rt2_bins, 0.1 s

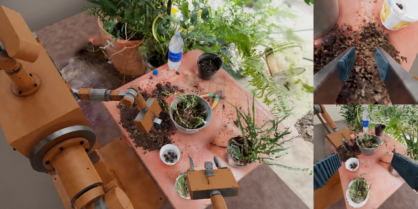R 386 -343 297, 44 75 -50, 86 -50 0, 88. L 381 -37 62, 16 -42 -89, -87 -48 7, 33. Camera 67 -482 1189, 30 43 -85, 82 -57 0

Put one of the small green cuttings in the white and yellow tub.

0 128 128 128 128 128 128 0 140 157 132 126 126 123 159
